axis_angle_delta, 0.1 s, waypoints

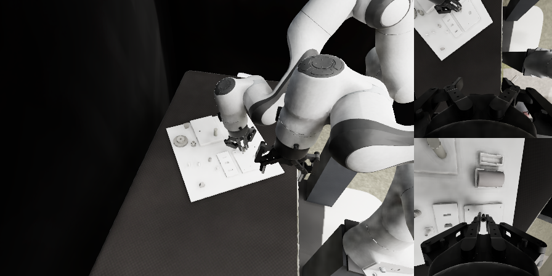R 453 -16 59, -25 -13 -96, -78 -56 28, 11. L 329 251 306, 0 -1 -100, -100 -1 0, 85. Camera 407 676 890, 18 -63 -75, -96 -27 0

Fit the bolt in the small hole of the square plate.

right position: 0.7 0.4 -1.0; rotation: 0.04 -1.00 0.04 0.5; gripper: 0.0
